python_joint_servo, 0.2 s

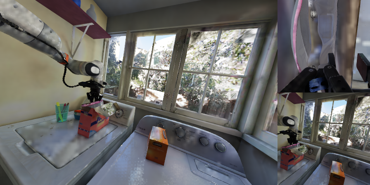R joints 7 34 0 -73 -1 108 -5, 723 95 203, 1 0 -100, -21 98 0, 36. Camera 263 -471 418, 92 37 -8, 38 -91 17
arm.servo_j([0.127, 0.594, 0.008, -1.278, -0.013, 1.890, -0.080])
arm.gripper.move(0.036)

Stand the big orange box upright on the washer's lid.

arm.servo_j([0.124, 0.589, 0.009, -1.238, -0.009, 1.837, -0.082])
